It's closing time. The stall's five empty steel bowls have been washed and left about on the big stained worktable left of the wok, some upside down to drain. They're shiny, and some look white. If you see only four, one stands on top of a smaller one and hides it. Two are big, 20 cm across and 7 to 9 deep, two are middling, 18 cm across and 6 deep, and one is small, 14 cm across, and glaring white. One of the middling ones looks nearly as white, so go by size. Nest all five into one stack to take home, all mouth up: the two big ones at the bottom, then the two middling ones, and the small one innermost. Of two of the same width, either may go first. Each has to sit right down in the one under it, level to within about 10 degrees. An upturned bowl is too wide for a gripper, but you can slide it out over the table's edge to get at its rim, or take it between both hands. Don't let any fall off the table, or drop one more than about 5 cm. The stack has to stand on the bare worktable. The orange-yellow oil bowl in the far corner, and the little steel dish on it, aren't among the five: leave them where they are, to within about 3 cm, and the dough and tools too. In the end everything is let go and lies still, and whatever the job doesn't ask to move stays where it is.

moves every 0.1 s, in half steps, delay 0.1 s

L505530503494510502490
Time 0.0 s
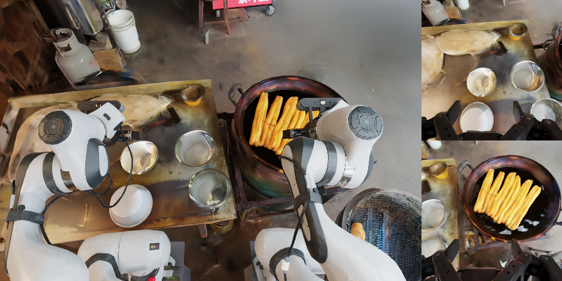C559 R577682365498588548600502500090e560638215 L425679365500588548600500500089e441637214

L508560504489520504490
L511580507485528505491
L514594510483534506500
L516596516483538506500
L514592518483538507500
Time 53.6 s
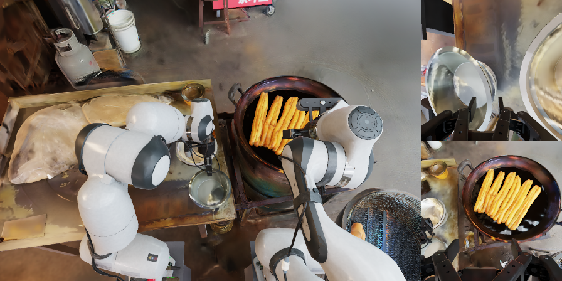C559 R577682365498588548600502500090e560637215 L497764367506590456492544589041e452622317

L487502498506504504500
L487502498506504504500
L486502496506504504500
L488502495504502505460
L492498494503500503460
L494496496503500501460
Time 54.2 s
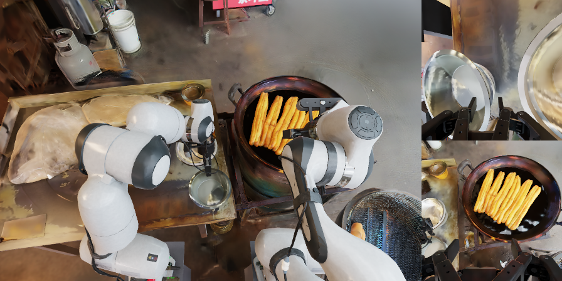C559 R577682365498588548600502500090e560637215 L495765367505590457492543590041e452622318

L497494497503500501476
L496492499503500501492
L497492499500500500495
L497492499500500500495
L498494501500500500495
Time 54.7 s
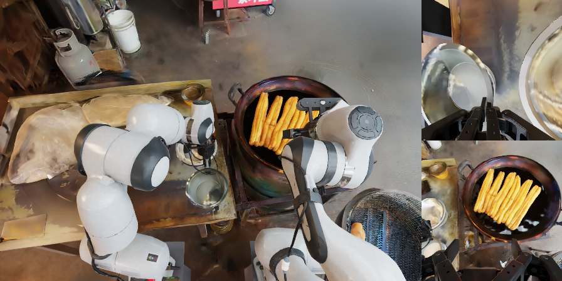C559 R577682365498588548600502500090e560637215 L495765367503591459492541591005e452622316

hold
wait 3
L497462509
L495424523
L487404557500498500495
L481396590
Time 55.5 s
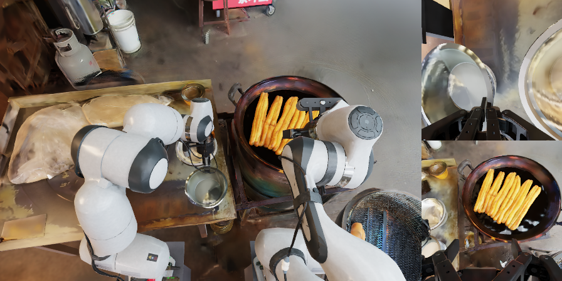C559 R577682365498588548600502500090e560637215 L494760368503591459492541591005e451621315

L477418606502496499495
L476444609
L477468604
L481486603496498499495
L482500607
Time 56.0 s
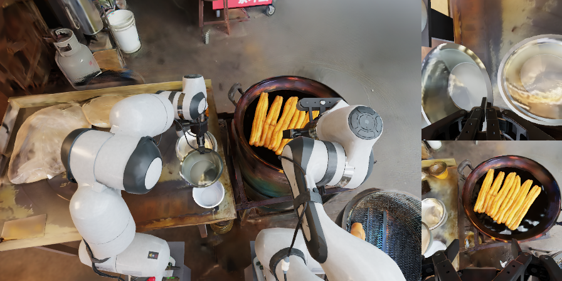C559 R577682365498588548600502500090e560637215 L489745383504593462489538592005e448619313

L483508604496500499495
L489512583
L492516572
L493516563495504497495
L492514559495504497495
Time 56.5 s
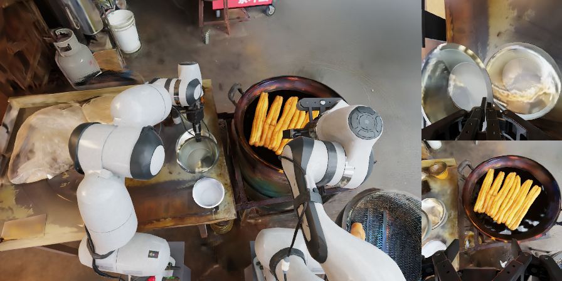C559 R577682365498588548600502500090e560637215 L485743398505593463486537592005e448624322

L490514554495504497495
L491514549495504497495
L494516542495506497495
L495516537497506497495
L496516535497506499495
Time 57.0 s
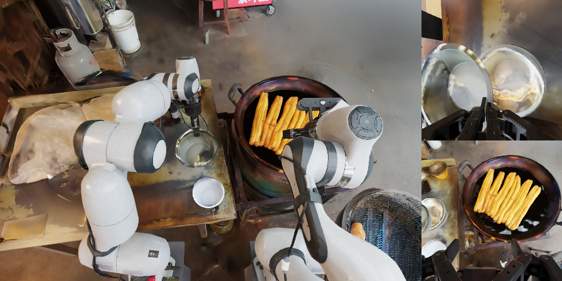C559 R577682365498588548600502500090e560637215 L483743405505593463485537591005e448628326

L496514533497506499495
L495514531495506497495
L496514527495506497495
L499516521495506497495
L500516519495508497495
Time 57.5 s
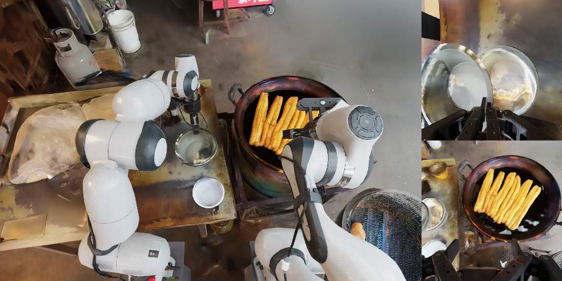C559 R577682365498588548600502500090e560637215 L482743408505593463484537592005e448629328

L500516515495508497495
L500516515495508497495
L502516512497508497495
L502514512497506499495
L503512510
